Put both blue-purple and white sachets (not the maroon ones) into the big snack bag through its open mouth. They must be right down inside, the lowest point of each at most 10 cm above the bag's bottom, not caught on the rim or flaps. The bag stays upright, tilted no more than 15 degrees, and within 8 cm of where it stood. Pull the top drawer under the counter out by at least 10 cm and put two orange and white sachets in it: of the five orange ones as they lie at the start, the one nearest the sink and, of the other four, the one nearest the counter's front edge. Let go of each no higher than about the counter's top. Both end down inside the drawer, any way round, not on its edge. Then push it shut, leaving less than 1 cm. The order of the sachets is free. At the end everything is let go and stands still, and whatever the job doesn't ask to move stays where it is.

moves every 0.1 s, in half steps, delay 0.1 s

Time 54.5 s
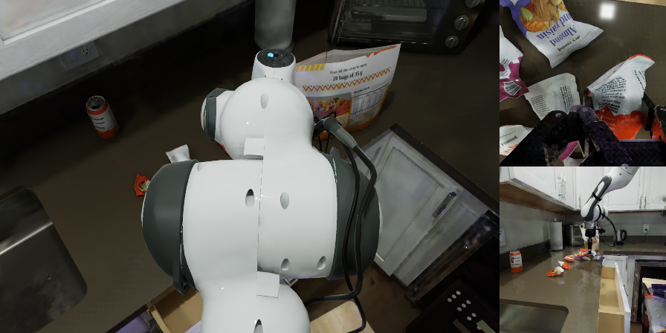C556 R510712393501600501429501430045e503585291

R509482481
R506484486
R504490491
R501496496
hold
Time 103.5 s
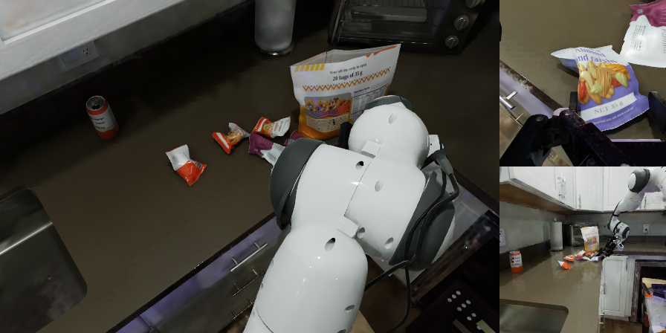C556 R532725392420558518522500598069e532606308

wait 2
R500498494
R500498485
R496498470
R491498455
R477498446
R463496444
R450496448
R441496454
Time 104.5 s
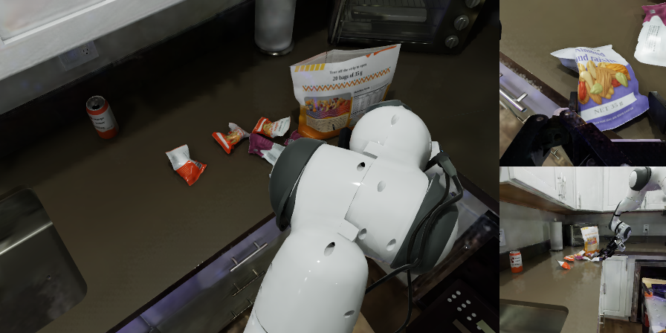C556 R530726387419556517522502598069e532604306

R444498462
R450498469
R466498476503498497520
R481498483503498497520
R490498486503498497520
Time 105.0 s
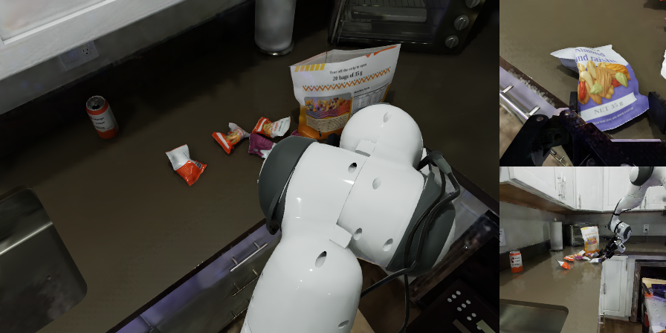C556 R523725383419556517522502598072e529600304

R495500489505498496513
R495502489505498496505
R495502489
R495502489
R494500493
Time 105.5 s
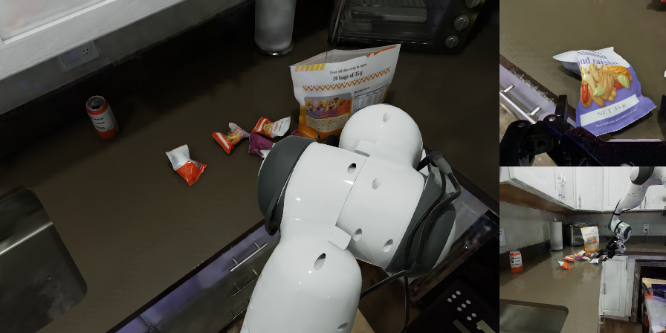C556 R522725382419556517521501598088e528599303

R497500497
hold
hold
hold
R502494501498496501500
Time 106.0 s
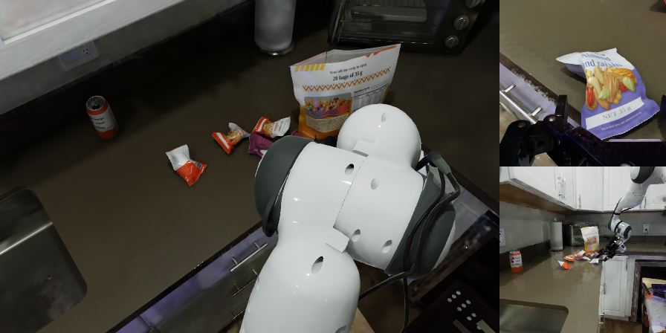C556 R521725381420557517521500598088e528598303

R500484500498492501500
R498466501498480501500
R496448499498470501500
R499446498498468501500
R503454497496472499500
R505472495494480500500
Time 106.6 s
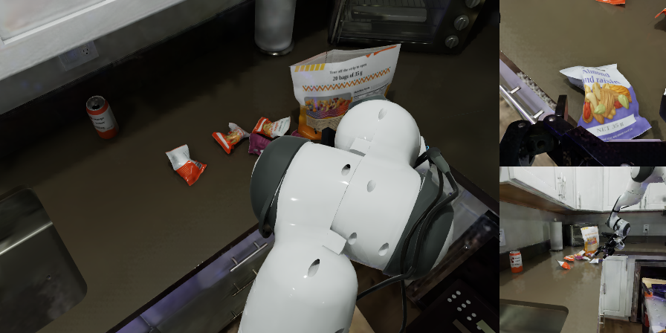C556 R520719382418557511511497599088e527597302

R506488492492486500500
R508498492490490501500
R508500492490492501500
R509502493490494501500
R509502493492494500500
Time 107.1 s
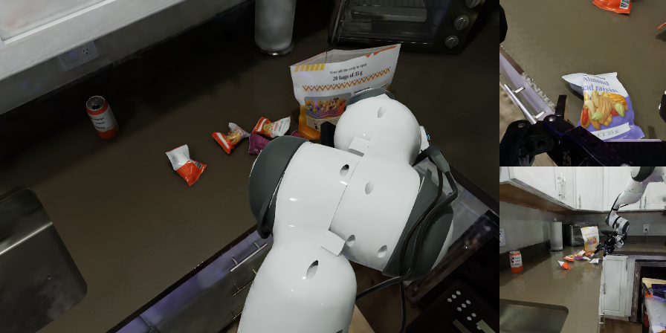C556 R519716382418557507506496600088e526597302

R510504497492496500500
R506506500494498500500
R505506503
R502506501
hold
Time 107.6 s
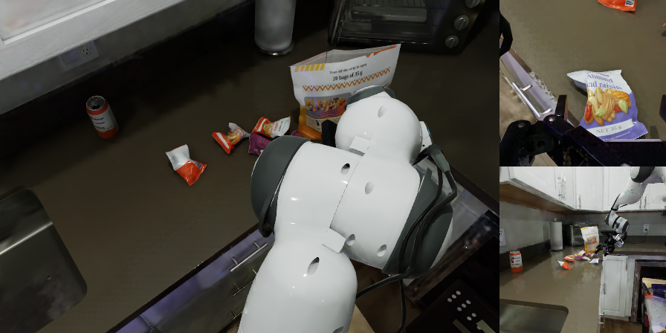C556 R521716381418557503504500600088e527598302

hold
hold
R500496500
R500496500
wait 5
R490496501500494500500
R480496502500490500500
R468504503502484499500
R458514506502480499500
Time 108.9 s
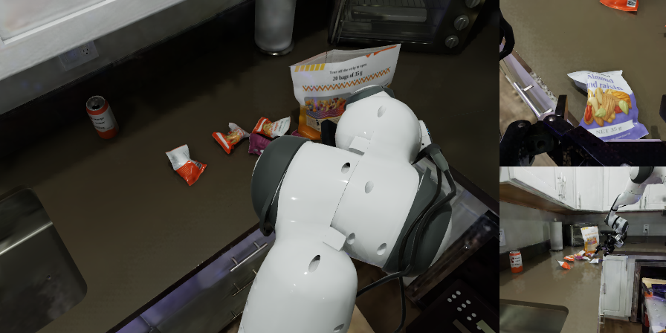C556 R520716381418557501502501600088e527598303

R460532507502484499500
R469550507502488499500
R483558505502492499500
R493560504
R498552507
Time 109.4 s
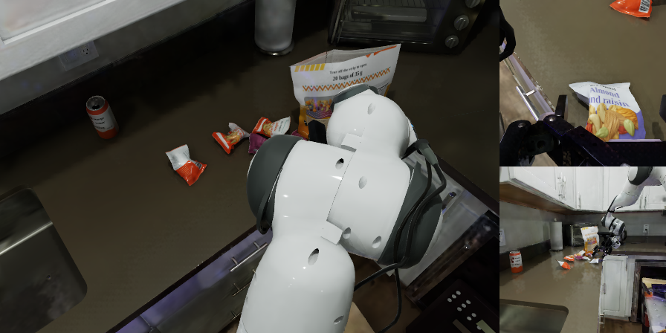C556 R514719381417556495495502600088e526600306

R499544511
R499532513505498496460
R499524513505498496460
R497520513505498496460
R497518513505498496460
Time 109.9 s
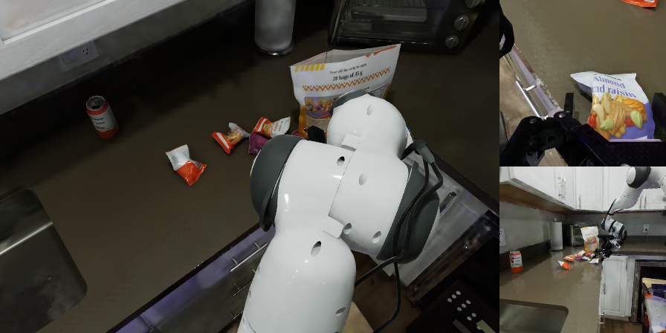C556 R514723380417556494495503600072e527603307

R497518511506498498460
R496518509506498498460
R496518509506498498460
R496518509503500497460
R496518509503500497460
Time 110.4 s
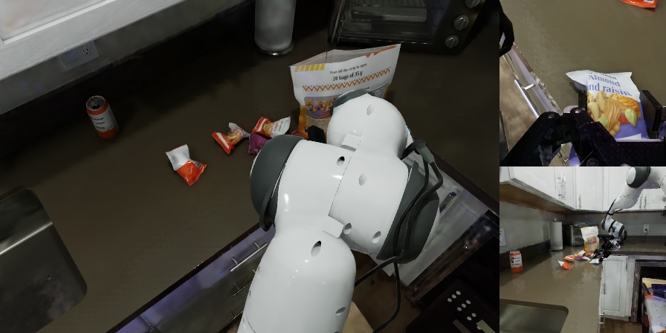C556 R514723381417556494494501600055e527603308

R496518509
R496518509
R496518509
R496518509
R496504509
R496492509
R496458509
R498426507
R499414502
R499408496
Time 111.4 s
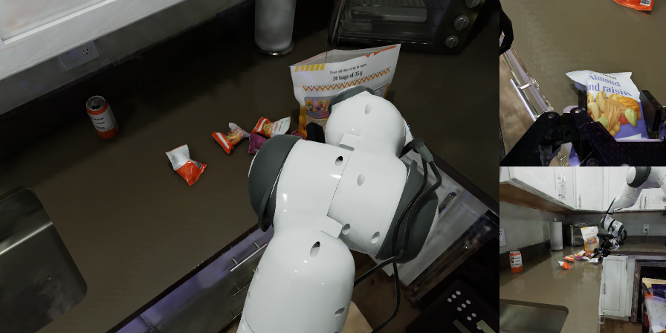C556 R514721383418557495493499600055e526602307

R498426486
R496446478492502502490
R497464474492502502490
R496474472490500503490
R496474472492500502490
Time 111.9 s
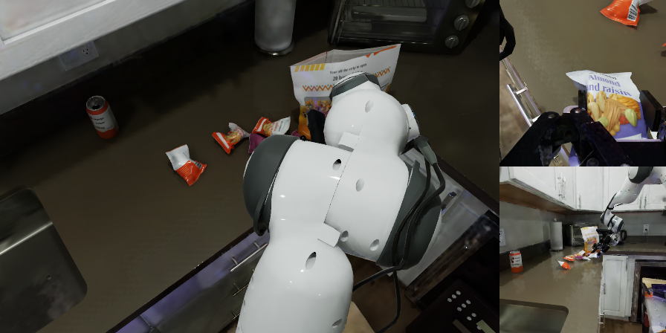C556 R514714385419558497494497600055e525599304

R496474472492500502490
R497476476494502502490
R499480482
R501486489
R500494494
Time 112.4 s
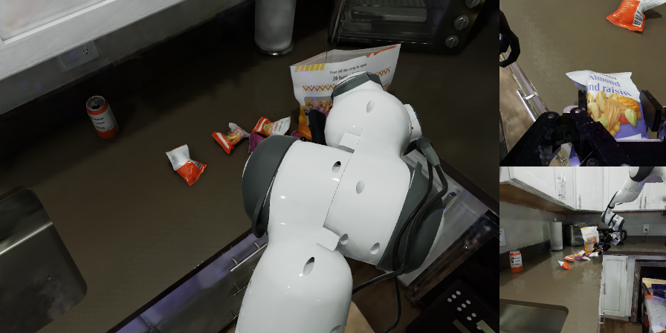C556 R514711382418557495494500600055e524597303

hold
R499504502
R499506504
R499506504
R500504506
R502504506
R502504506
R502504506
R502504506
R504504507502498499490e501504504
R510498512509494495490e498500501
R519490522521486488490e495494495
R532480531536476479490e490486488
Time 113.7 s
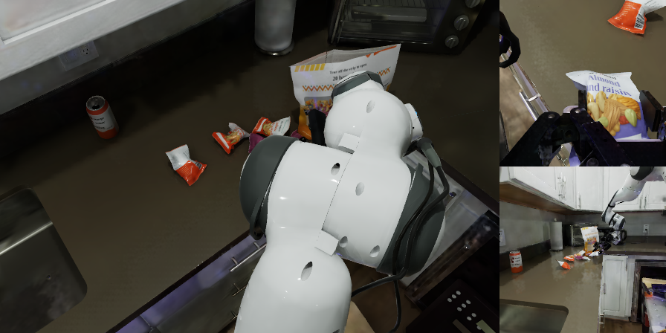C556 R514710382418558495493499600055e524596301

R541466541548468472490e484478480
R548448547559458465490e479468469
R555428555568450460490e474460460
R561410560572442455490e472456452
R567394566577436449490e470454446
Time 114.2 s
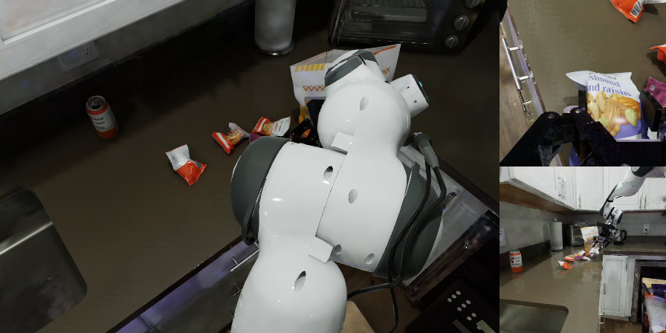C556 R522704391432573499469473591055e521593299

R568380570578432445490e469452442
R568368572579426442490e468454438
R564354573576424439490e470456438
R561344570573422436490e472460437
R556338567569422435490e472462437
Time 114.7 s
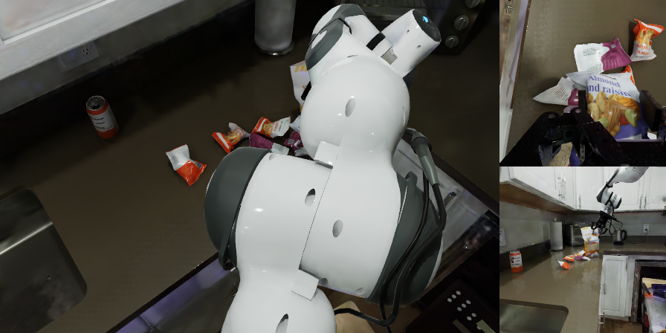C556 R535681405459590515425457550055e516585290

R548334561564426434490e474466439
R542336553557430436490e475470443
R533344543549436438490e478474446
R526356534542442442490e482478451
R522376527536452450490e486482458
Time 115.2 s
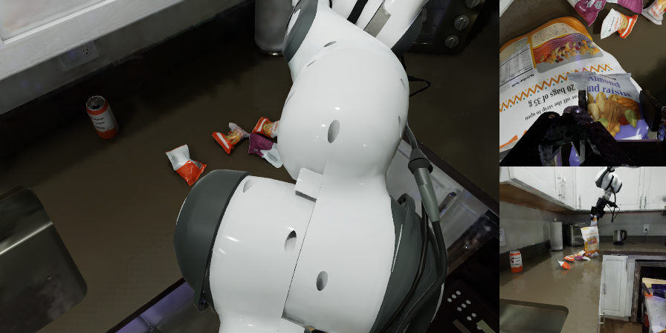C556 R544648418486591540401487496055e511580280

R516402518528462459490e489488468
R512434511518472470490e492492477
R506466507511482480490e496496487
R505486503505488488490
R506496500504492493490
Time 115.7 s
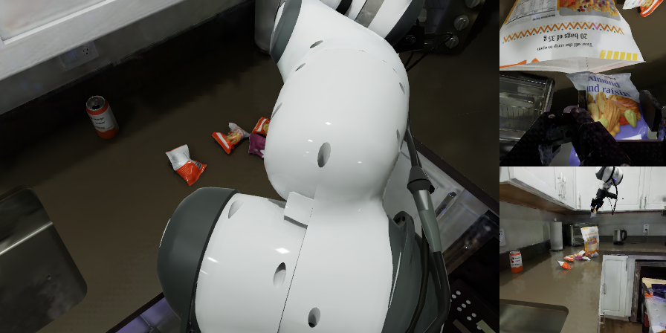C556 R546635420494587549402504481055e510578275

R504498501503494495490
R504498501503494495490
R504498501503494495490
R504498501503496495490
hold
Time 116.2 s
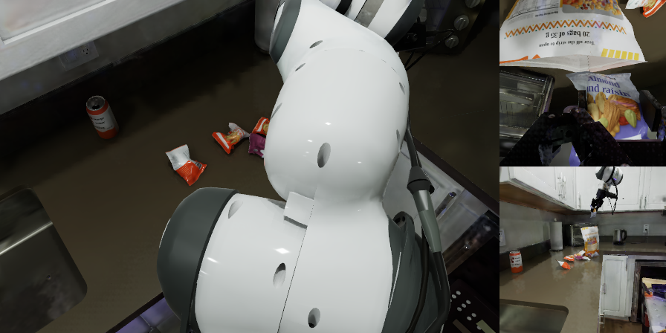C556 R546635420495587550402506479055e510578275

hold
R501502496
R501502496
R501502496
R499500496
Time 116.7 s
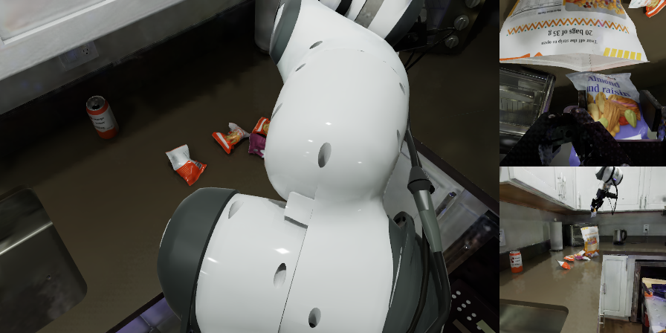C556 R547635421495586550403507478055e510578275

R499500496
R499498496
R499498496
hold
hold
hold
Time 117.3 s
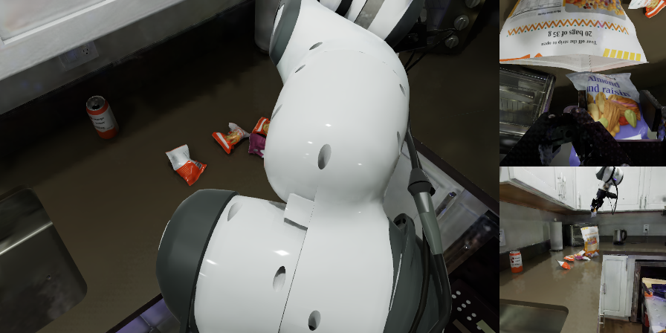C556 R546635420495586550403507478054e510578275

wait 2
R503506510498500501490
R505510517
R508522535494498500490
R512534551491498498490
R517540568489496499490
R518542578489496499490
R519542582487496499490
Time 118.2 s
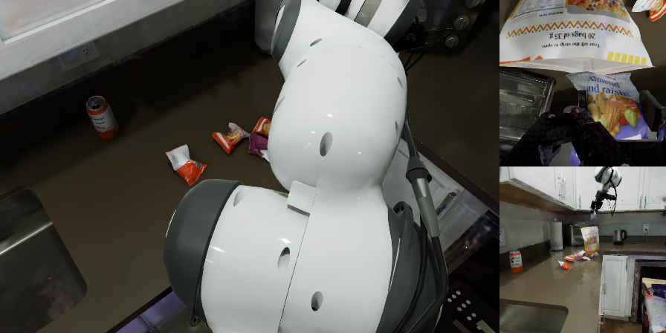C556 R548639423496588548403508477054e511579279

R517540582487496499490
R517540582487496499490
R517538582487498499490
R515540575487498499490
R515540567490500501490
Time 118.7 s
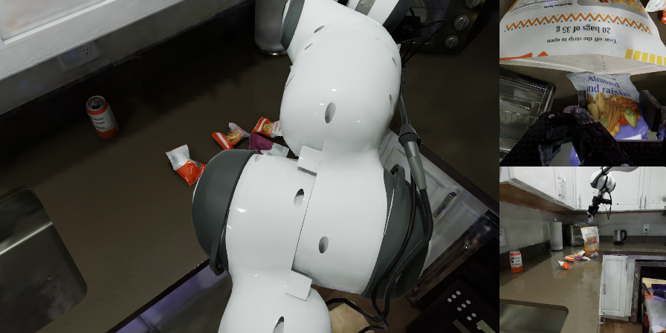C556 R550646434496590543404508474054e514586292

R510542551492500502490
R506542538494502502490
R503542526
R501540518
R506538521
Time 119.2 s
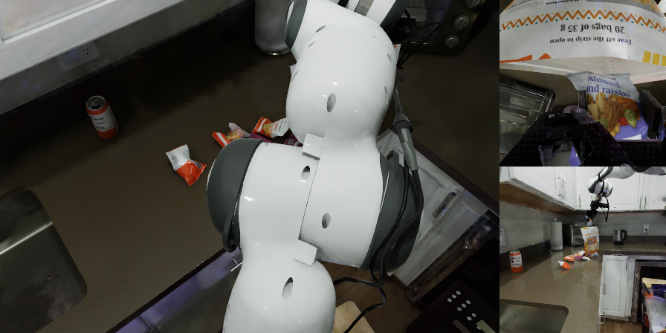C556 R552654439496592539404507473054e516592299

R510540522498504501490
R517544524
R522542527498506501490
R518534526
R515530525
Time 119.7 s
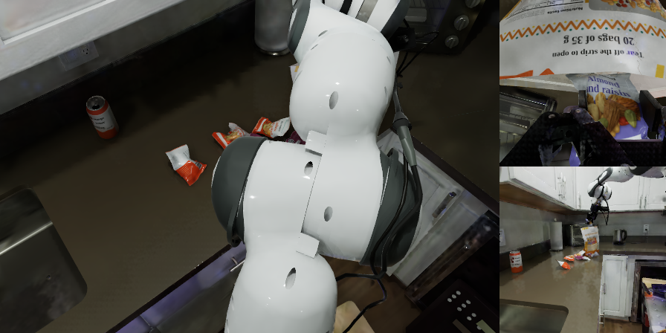C556 R554661440496592538404507474054e517593301

R511524526
R509522524500504500490
R507522525
R505520524
R505520524
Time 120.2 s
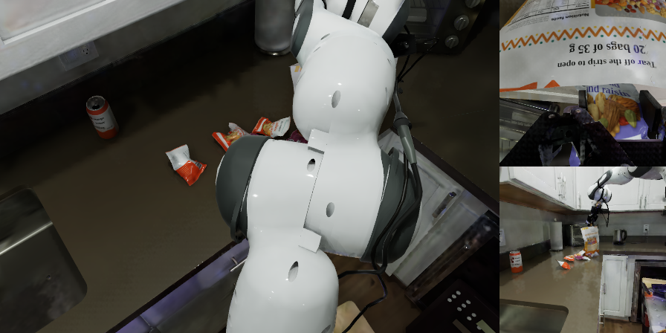C556 R556665441497593538403507475054e518595303

R504522522500504500490
R504520520
R504516520
R503512518
R503508518
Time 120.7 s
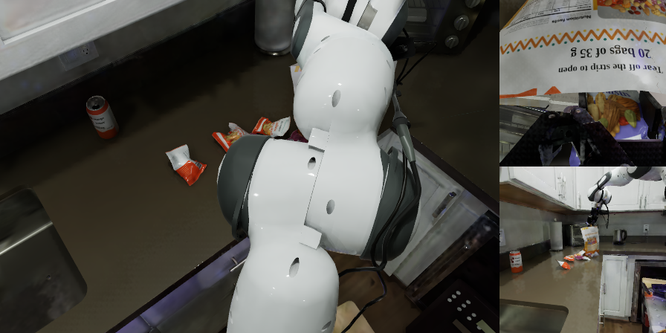C556 R556667441497593538403507475054e518596304

R502506516
R501506516
R501506516
R500504515
R499502511
R500500506
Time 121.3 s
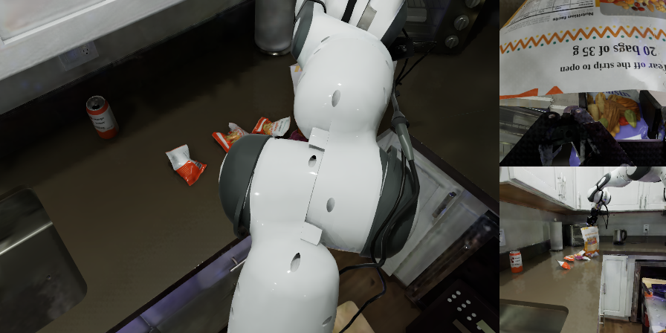C556 R557668443497592538403507477054e518597305

hold
R498498499
R496498495
R498498494
R498500494
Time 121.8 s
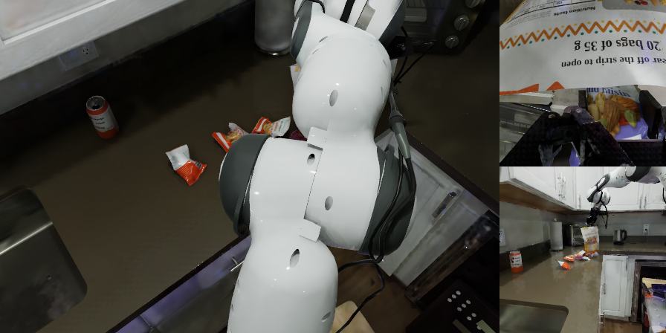C556 R557668444498592538403508477054e518598306

R498500494
R498500494
R498500494
R498498494
R497498497
R497498497
R497498497500500500524
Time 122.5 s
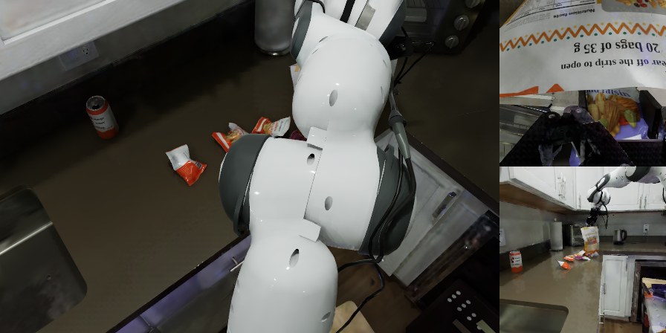C556 R557668444498593538403507477054e518598306

R497496497500500500524
R497496497500500500524
R499496496500500500518
R499496496500500500509
R499498496
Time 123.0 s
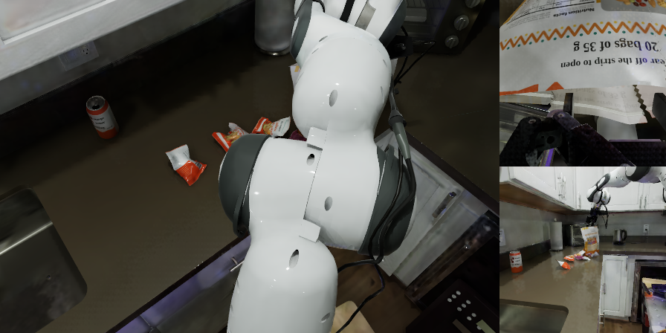C556 R557667444498593538403507477078e518598306

R501464487498500501510
R500430479498500501510
R503406481500500500510
R503392487
R505424495
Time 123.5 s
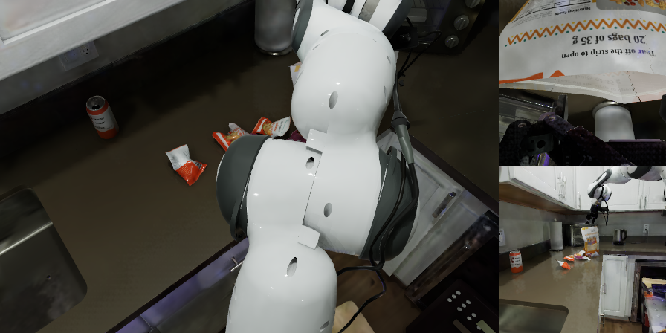C556 R556658441497593538403506477088e518596303

R506462500
R507494504
R510508507
R510510507
R510510507
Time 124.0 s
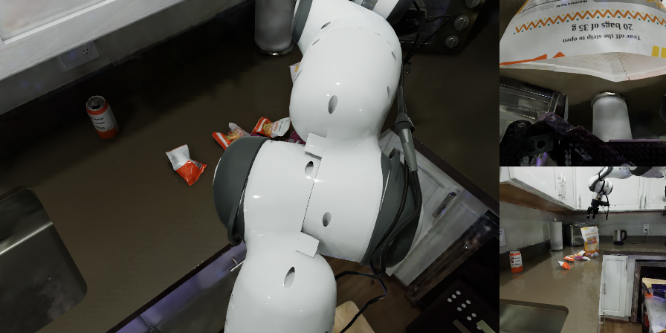C556 R556650440497592538403506476088e517594301

R510508507
R509506510
R507500509
R505498509
R504496505
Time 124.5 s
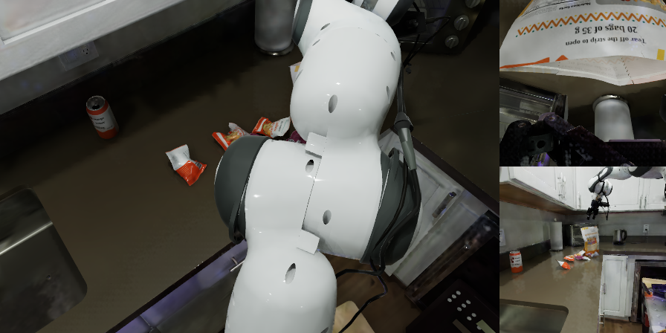C556 R557652440498593537403507477088e518594302

R501498504
hold
hold
hold
hold
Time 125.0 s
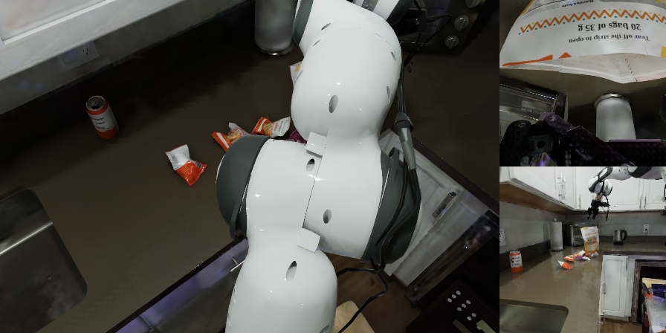C556 R557651441498593538403507477088e518595303

hold
hold
hold
hold
hold
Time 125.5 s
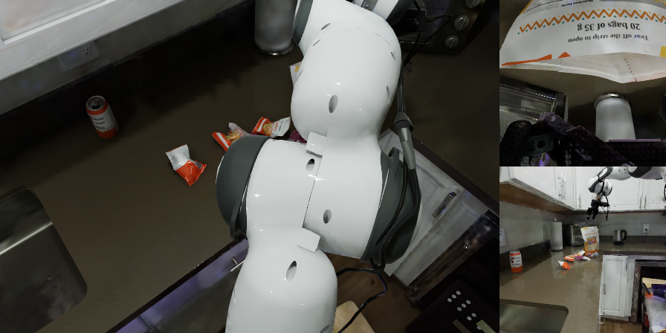C556 R557651441498593538403507477088e518595303

hold
hold
hold
hold
hold
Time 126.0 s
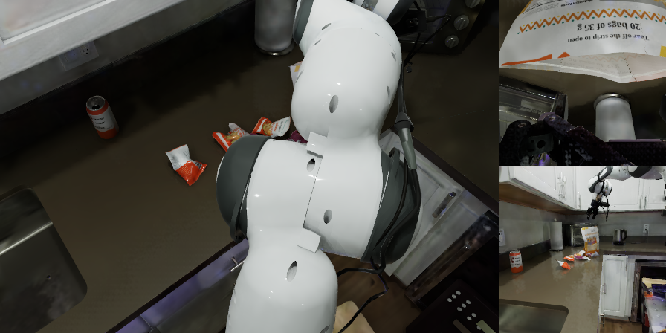C556 R557651441498593538403507477088e518595303

done
